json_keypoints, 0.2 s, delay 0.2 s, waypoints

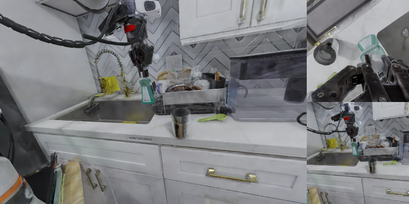R 457 -26 238, 4 2 -100, 0 100 2, 23. Camera 238 -394 273, 53 78 -33, 80 -59 -12
{"arm": {"points": [452.3, -28.2, 357.4, 457.3, -47.6, 237.1, 457.2, -4.4, 237.9]}}

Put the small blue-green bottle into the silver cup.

{"arm": {"points": [509.4, -134.1, 360.2, 509.5, -144.0, 240.2, 509.7, -124.0, 240.2]}}
